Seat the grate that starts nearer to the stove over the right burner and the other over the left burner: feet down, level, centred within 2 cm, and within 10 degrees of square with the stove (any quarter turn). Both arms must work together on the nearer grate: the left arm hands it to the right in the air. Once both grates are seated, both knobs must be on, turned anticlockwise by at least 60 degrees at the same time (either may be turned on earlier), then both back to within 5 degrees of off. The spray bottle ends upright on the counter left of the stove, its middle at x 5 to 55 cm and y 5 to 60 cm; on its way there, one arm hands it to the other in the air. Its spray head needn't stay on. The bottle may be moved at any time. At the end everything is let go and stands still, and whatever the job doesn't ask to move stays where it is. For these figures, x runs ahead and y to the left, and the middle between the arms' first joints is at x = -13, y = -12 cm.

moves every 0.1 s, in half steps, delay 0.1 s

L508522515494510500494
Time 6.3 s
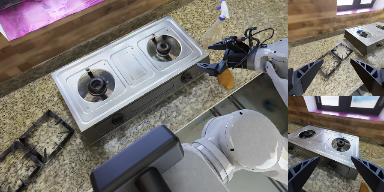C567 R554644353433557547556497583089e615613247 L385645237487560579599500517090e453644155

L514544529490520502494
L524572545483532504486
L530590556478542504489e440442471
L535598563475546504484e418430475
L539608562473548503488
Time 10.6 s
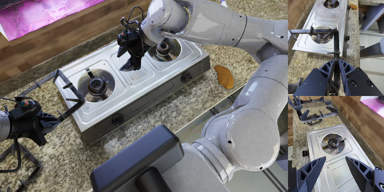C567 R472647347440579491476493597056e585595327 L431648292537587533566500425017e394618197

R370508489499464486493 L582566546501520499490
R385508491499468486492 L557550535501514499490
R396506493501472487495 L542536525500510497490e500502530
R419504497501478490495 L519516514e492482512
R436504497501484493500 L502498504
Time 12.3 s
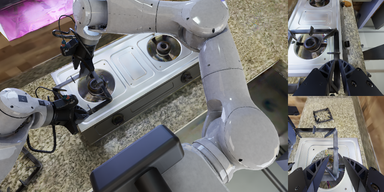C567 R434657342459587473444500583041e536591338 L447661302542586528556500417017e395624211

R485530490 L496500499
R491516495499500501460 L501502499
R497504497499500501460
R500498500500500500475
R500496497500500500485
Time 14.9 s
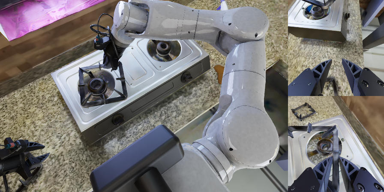C567 R464664358450587495488500599017e568597336 L407672266537586536568501427039e403595170

R612502555500544500490e594500461 L412556413496484502500
R611502553499544501490e587498457 L410556414497484500500e512460492
R614504556499544499490 L412554416497484500500e504470501
R614506556500544500490 L414560410494484500500
R611502556500544500490 L423552421497486500500
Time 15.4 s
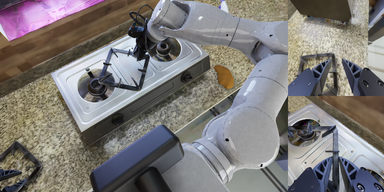C567 R490664371452587513526500597017e589599326 L387684248533586539576501435039e406587166

R612504555500544500490 L430544432497488500500
R611502556500544500490 L448534451499490499500
R614504556499546501490 L464528462499494499500
R611504556500546500490 L482516481
R612504557500544500490 L494506495
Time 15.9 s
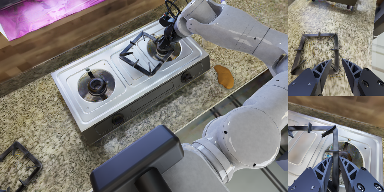C567 R520665386461587532563500578017e602601315 L373693234530587540581500441039e405589167

R599504551500538500490
R592506547500536500490
R554518527499522501490
R526530513500510500490
R507522501
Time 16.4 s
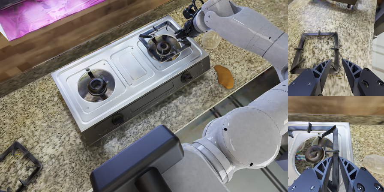C567 R541668397472586542582500557017e606602310 L373693234530587540581500441039e405590168

R501508499
hold
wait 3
R499514499 L510522509
R499526499 L518544519
R501528499 L524550521
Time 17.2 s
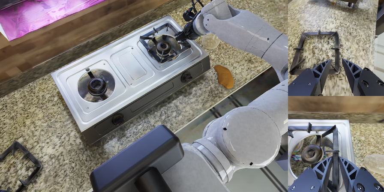C567 R541671398472586542583500556017e606602310 L374696235529587540581501441039e404591168

R501522499 L521546519
R500512500 L515538516
R500504500 L512532513
R501500501500500500525 L506518508500498500460
R501500501500500500525 L501506501500498500460
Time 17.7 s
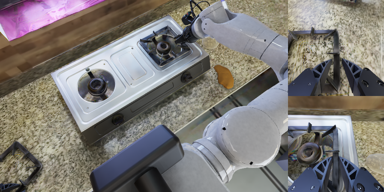C567 R541675397472587542583500556019e605602310 L378705239530587540581500441032e402597170

R503500500500500500519 L501502499500500500475
L501502499500500500482
L501500499500500500482
L501500499500500500482
hold
R508480491 L501474499
R514458481 L500448500
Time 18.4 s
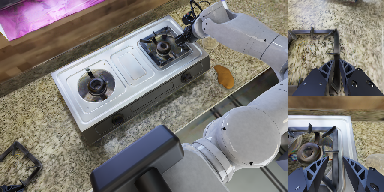C567 R541674397472587541583500556040e606602308 L378705239530587540581500441018e403596170

R544446481509502505500 L511414523
R574446480515502510500 L527394545503504503490
R606470493522504514500 L545394564504510501490
R616490505528506517500 L552400574504508501490
R625508507525508517500e526490414 L561406579504510501490e507476498
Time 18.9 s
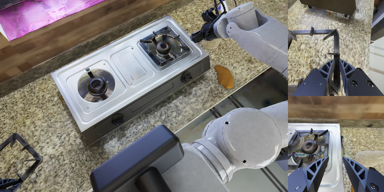C567 R558663394465577553583499556040e615603292 L386685247532587538579498439018e406588167

R625510513525506517500e516490434 L562408577504510504490e500484503
R625510526526506516516 L569424575501510501490
R621512536527508518516 L576432584503512500490
R604510542525508517523 L581442596507514501490
R593510546524508516516 L585452597507514501490
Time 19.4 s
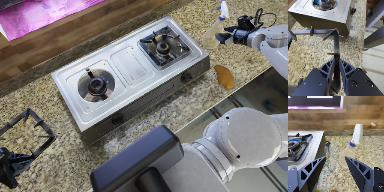C567 R587663402456553572585499553059e618604280 L404667266534587535574498433018e404591170

R562508536518504510514 L588466600506514500490
R545510524509502505507 L592474604507516498490
R518504513 L595482607507516498490
R506504505 L595488607507514498490e483590624
L595492604507514498490
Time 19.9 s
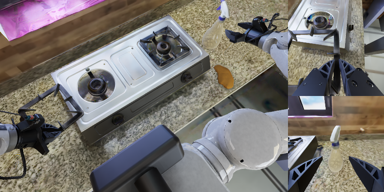C567 R599664408454541579586500550076e617607285 L425663289537588532567499426018e396617190

L593494600504514498490
L591494600503514500490
L589494601506514500490
L580498585504512498490
L566504573503510500490e518494588
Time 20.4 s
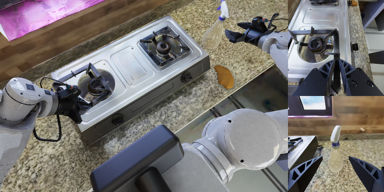C567 R599664408454541579586500551076e617607285 L448665313541587528559499419018e397628220

L537516546501506501490e508492548
L515522522
L502514510
L502502504
L499496504
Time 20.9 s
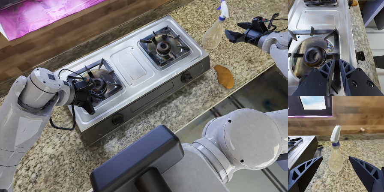C567 R599664408454541579586500551076e617607285 L455670320542587527556499417018e400629230

L499494504
L499494504
L499494504
L500496503
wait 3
R488510519 L499510501
R477520538 L499524501
R467526551 L501530499
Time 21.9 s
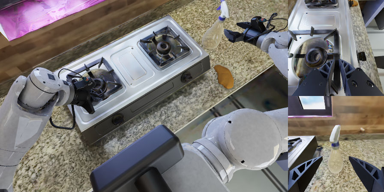C567 R598665411454541579586500550076e616607288 L455670321541587528556500417018e400629230

R466530556 L504526496
R470528548 L503516497
R475524540 L500508497
R482522532 L500506497
R483518528 L500506497
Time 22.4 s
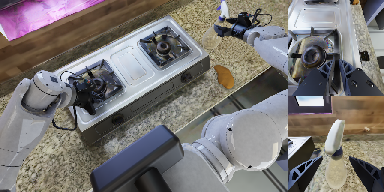C567 R590671423454540579586500550076e610606303 L455674321541587528556500417018e401631230

R492512515499500499460 L500504497500500500523
R499508501499500499460 L500504497500500500523e496492496
R504506498500500500460 L501504496500500500517
R501504499500500500460 L498504496
R501504499499500499461
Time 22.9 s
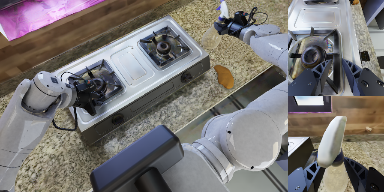C567 R589672426454540579586500550041e606605308 L455674321541587528556501417039e400630229

R501504499499500499461
R501504499499500499461
R501476499 L491480492
R501448499 L481456486
R502400504504502504490 L469424486511492491508
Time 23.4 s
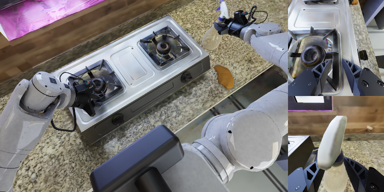C567 R589671425454543578586499551040e608605306 L454672319542587528556500417039e400630227

R496366510507502504490 L467406486523484480508
R483354501509498505490 L471418490530480473514
R470356492506494505490 L484434494532478467511
R439384469506486505490 L490444493532476464516
R411408453507478504490 L491446492532476464512
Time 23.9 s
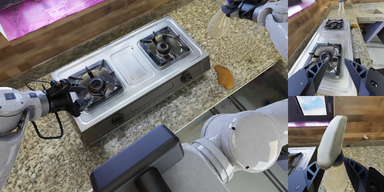C567 R585643423452543577585500553040e613608295 L448649318553565554568506427059e400633210

R397440438504474501490 L491446492532476464516e535536413
R394450435504474501490 L491448492532478464511e541532418
R393460431501472501490 L490456491527480470514
R393460431503472503490 L493460493525480472509
R394464432504474501490 L498470496519486479508
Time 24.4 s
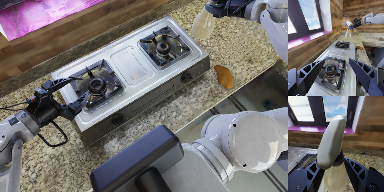C567 R559631406436542564571500571040e616609288 L445633318553528580583504444083e409643192

R393468431503474503490 L501482496512492484500
R391472430501472501490 L501488499505496491500
R393478428501472501490
R388480427503472503490
R388486427503472500490
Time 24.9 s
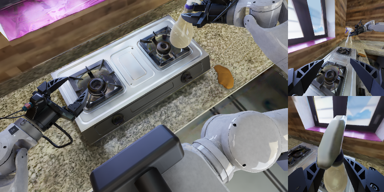C567 R532626388422541547552501585040e616609288 L445630317551518584586500449089e414647187

R388492427501470501490
R388494427501472501490
R391496427501472501490
R388496424501470501490
R390496426501472501490
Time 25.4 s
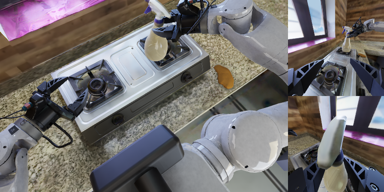C567 R504626370413541527530500596040e613607295 L445630317551518584586500449089e414647187

R389496423500472500490
R391498424500470500490
R390498426501470501490
R391498424501472501490
R391498421500472500490
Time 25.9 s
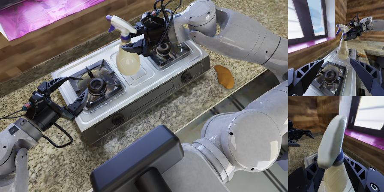C567 R477626351409541505506500600040e604601311 L445630317551518584586500449089e414647187

R398498428500472500490
R409498437501474501490
R434498457500484503490
R454496467499488501490
R476494484
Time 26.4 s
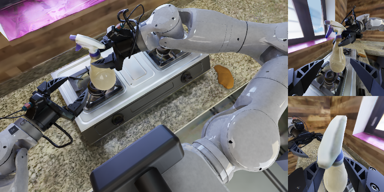C567 R455627336410541487486500599040e590596325 L445630317551518584586500449089e414647187

R490492496
R496492502
R496492499
R496492499
R497492500
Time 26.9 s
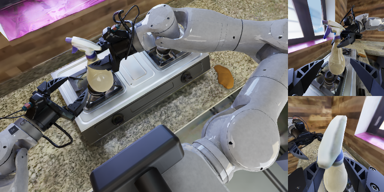C567 R453627335410541485484500599040e588596327 L445630317551518584586500449089e414647187

R499494499
hold
hold
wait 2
L514506523
L529512545
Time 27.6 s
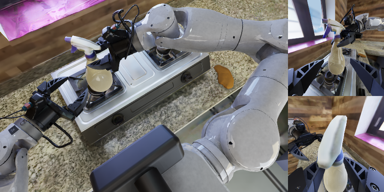C567 R453626335410541485484500599040e588595327 L446630318550518585586500449089e414648189

L542512559
L545512564
L540508557
L532506548
L523506540
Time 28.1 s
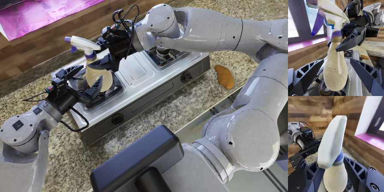C567 R453626334410541485484500599040e588595327 L455633332550518585586500449089e416653203

L521506537
L511504521500500500460e514512523
L505502507500500500460e510508509
L499502501500500500460
L504504498500502500460
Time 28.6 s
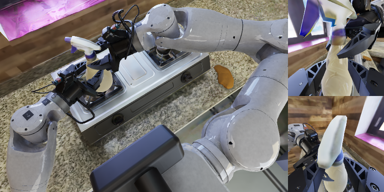C567 R453626334410541485484500599040e588595327 L458634338550517585586500450056e418656209

L505504497500502500460
L505504497500502500460
L505504497500502500460
R500500503500500500533 L505504497
R500500503500500500533 L505504497
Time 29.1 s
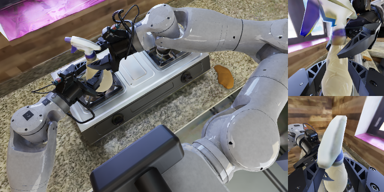C567 R453626334410541485484500599043e588595327 L458634338550517585586500449055e418656209

R500502500500502500527 L504502498
R500504497500500500508
R501504496
R501504501
R501504501
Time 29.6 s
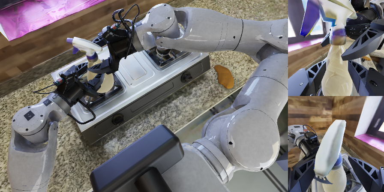C567 R453625334409540485484500599072e589596326 L459635337551517584586500448055e418656208

R526492504 L474498487500496500490
R551480508 L449496476500492500490
R585482516500510500500 L418500456500488500490
R609492517499518501500 L399500445499484499490
R614526513499530504500 L386508438497482500490
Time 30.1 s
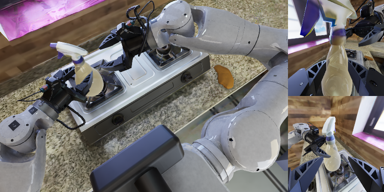C567 R466624336409541489488501599072e598599317 L446633331545516588589500454055e417654200

R610556512499540504500 L387510437499482499490e511484421
R608574502496542502500 L388528440497482500490e524490428
R606572504495544503500 L391542442499480499490
R606572504493542502500 L395568446496480499490
R608574505493542502500 L404582449496482499490
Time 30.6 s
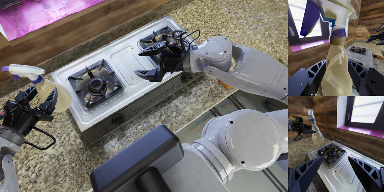C567 R497641340411539524527502596072e617607279 L415638315529516595596502471055e421650181

R607572507495544503500 L414598455496482496490
R608574505495544503500 L423608460496482496490
R609574504495544503495 L439608467497484497490
R611576505493544502495 L449602473497486497490e534522498
R609578507493542502500 L474598484498492496490e529526510
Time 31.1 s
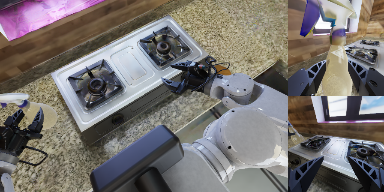C567 R523657342424537553559506581069e617605250 L397660307516517597599502484055e427650174

R609576507493542502500 L488592492
R601570504496540502500 L497572497
R588562504496536502500e479520454 L499550501
R565546502496526502500 L501532501
R548532503499520501500 L501528501
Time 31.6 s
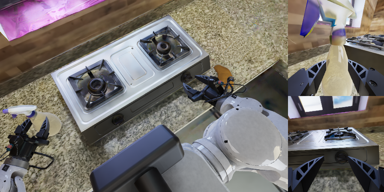C567 R548674344446539574583509556068e612605236 L395678305513517598599501486055e431654176

R524516503500510500500 L500516500499500499535
R504504501 L501508501499500499535
L501506499499500499528
L501506499499500499509
L501506499
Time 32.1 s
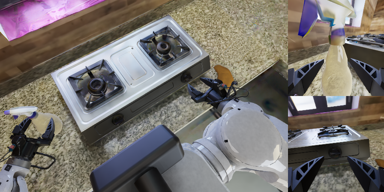C567 R553678344451540577586510550068e611607234 L395680305513517598599501486088e432655177

L501506499
L501504499
L501504499
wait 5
L496496472
L491490444
L511480419498512511500
L536472406495524520500
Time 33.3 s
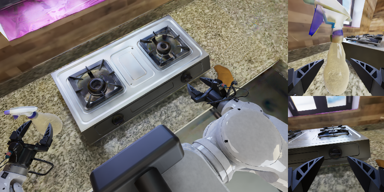C567 R552677344450539577586510550068e611607234 L395679298515517597599501484089e432652172

L561474431492534530500
L583478461489542536500
L591476476489548539500
L587474478489548539500e471464490
L581476487491546540500e466468499
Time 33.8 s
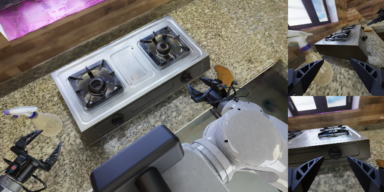C567 R552677344450539577586510550068e611607234 L414673284541533585583525450089e428639162

L576478496492546539500
L575482500492548539500
L571484507492548539500
L567486512492548539495
L562486515492548542495
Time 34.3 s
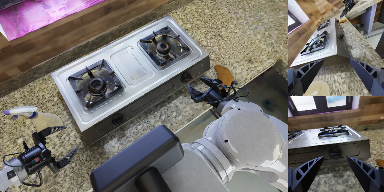C567 R552677344450539577586510550068e611607234 L434670283557556560544541420088e415631167

L556486521494548543494
L553482528495548541500
L553478539498548538495
L556476545499550537500
L556478545499548537495e476512650
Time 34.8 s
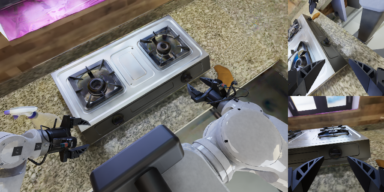C567 R552677344450539577586510550068e611607234 L449671286552581527490537408079e403633192

L556482545499548537500e460450647
L550488540497548540494
L542488540495548541500
L545488540497548540494
L543488541497548540500
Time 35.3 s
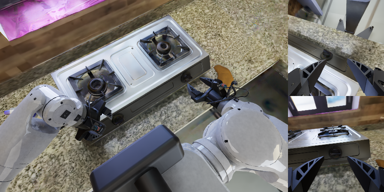C567 R552677344450539577586510550068e611607234 L463671294529596503443520420071e398621229

L543490536495546539500e549380637
L542490534496542537500e566388621
L530490527499532526500
L522492520498522517500
L510498509498510509500e526468525
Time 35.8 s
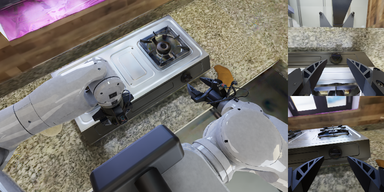C567 R552677344450539577586510550068e611607234 L473670301501600492417497445068e409599258

L503498505e509480508
L499496504
hold
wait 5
R491508516 L497524497
R480514531 L494550495
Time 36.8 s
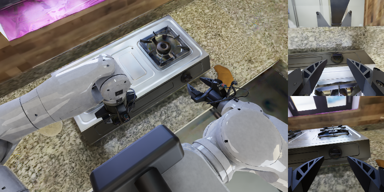C567 R552678345451539577586510550068e611607235 L474670302498600492415494447068e412595261

R479514532 L494556489
R483514525 L495550488e501486501
R486512522 L497540492e504472504
R487510521 L491530495
R493506510499500501460 L497516497501500501460
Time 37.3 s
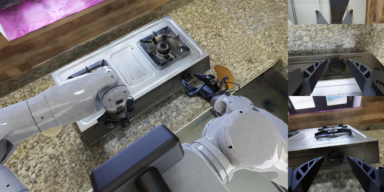C567 R547681352450539577586509550068e613614242 L473682300498600492415495447068e412595261

R500504503499500501460 L499506499501500501460e501492501
R501502501500500500460 L500502497500500500460e501492501
R501502501500500500462 L499500499500500500462
R501502501500500500462 L499500499499500501462
R501502501500500500462 L499500499499500501462
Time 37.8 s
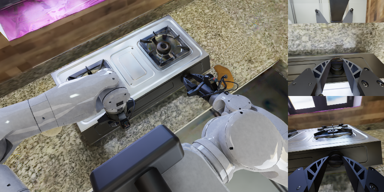C567 R547681353450539577586510550039e613615243 L473683300498600493415495447039e412594261

R501502501504496496490 L499500499503496494490
R501502501507492490490 L500500500507492490490
R501502501509488484490 L500500500510488485490e470490468
R501502501513484479490 L500500500513484479490e464494457
R501502501513484479490 L500500500514484478490
